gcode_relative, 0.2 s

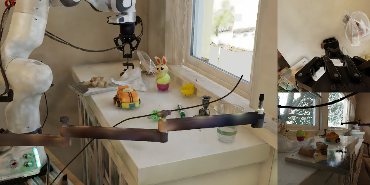R 625 270 114, 1 1 -100, 77 -64 0, 34. Camera -326 -1121 515, 56 76 -33, 81 -59 0

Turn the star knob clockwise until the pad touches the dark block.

G91 G1 X0.4 Y0.1 Z-0.1 A0.0 B0.0 C0.0 S34.0
